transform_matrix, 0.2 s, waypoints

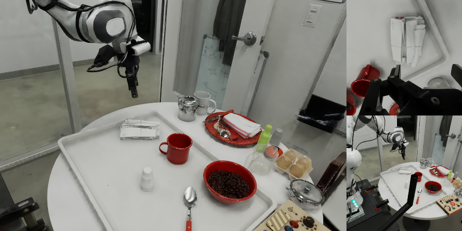R 660 306 190, 17 -6 -98, 62 78 6, 84. Camera 179 -327 576, 64 57 -52, 70 -71 9
matrix: -0.764 0.621 0.174 0.660 0.622 0.781 -0.060 0.306 -0.173 0.062 -0.983 0.190; gripper: 0.084

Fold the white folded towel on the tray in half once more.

done
